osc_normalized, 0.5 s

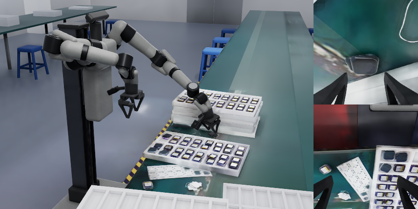R 296 -263 239, 0 -1 -100, 0 100 -1, 89. L 575 138 32, 19 29 -94, -83 56 0, 49. Camera 930 -1647 828, -33 88 -34, 94 35 0

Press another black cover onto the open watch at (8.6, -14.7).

[0.000, 0.000, 0.000, 0.000, 0.000, 0.000, -0.98, 0.005, 0.000, -0.058, 0.000, 0.000, 0.000, -0.13]
